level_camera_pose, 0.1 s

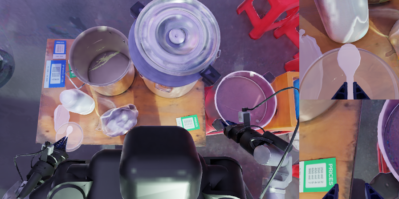R 354 989 74, -31 78 55, 95 28 14, 31. L -413 1039 -4, 26 55 80, 95 0 -31, 9. Camera 1151, 0 98 18, 100 0 0
R588747268469578555595528514031 L397760249526555580595500469009

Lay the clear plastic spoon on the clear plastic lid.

R588747268470578555595528514032 L397765249526555579595500469000
